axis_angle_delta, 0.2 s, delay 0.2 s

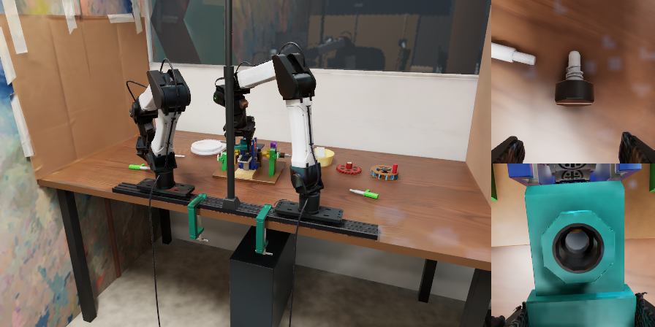R 200 44 153, 24 1 -97, 4 -100 0, 52. L 156 391 75, 40 13 -91, 36 -93 3, 56. Camera -982 -405 575, 88 32 -36, 34 -94 0

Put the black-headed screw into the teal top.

right position: 1.0 0.0 -0.1; rotation: -0.12 -0.09 -0.99 0.4; gripper: 4.9
left position: 0.0 0.0 0.0; gripper: 5.6
